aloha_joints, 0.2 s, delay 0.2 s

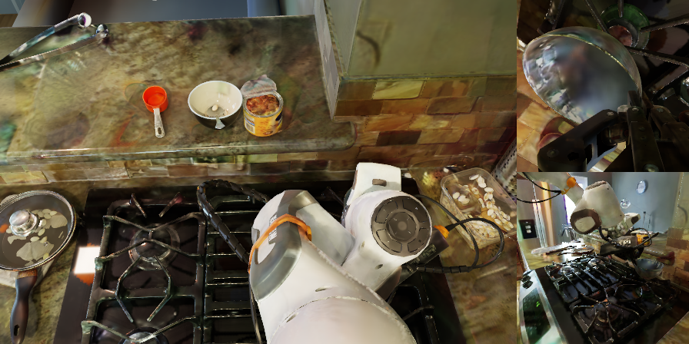R joints -17 0 1 -138 32 169 -80, 578 -188 155, 53 -6 -85, -46 82 -34, 5. Camera 150 -3 873, 61 -1 -79, -3 -100 -1
[-0.294, -0.006, 0.014, -2.414, 0.551, 2.958, -1.388, 0.05]

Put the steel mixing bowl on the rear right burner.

[-0.298, 0.117, 0.046, -2.347, 0.741, 3.013, -1.582, 0.00]
